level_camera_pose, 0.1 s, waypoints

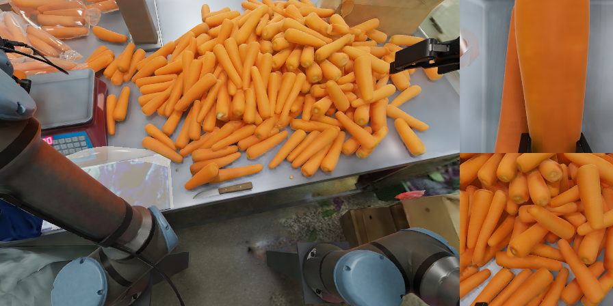R 357 319 314, 1 88 48, 100 -1 -1, 87. L -694 589 439, -34 94 -5, 91 34 23, 32. Camera 747, 1 92 40, 100 -1 0
R589580328501588548600499499087 L326647360466594495591534523032

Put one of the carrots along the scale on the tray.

L326650360466594494591534523000
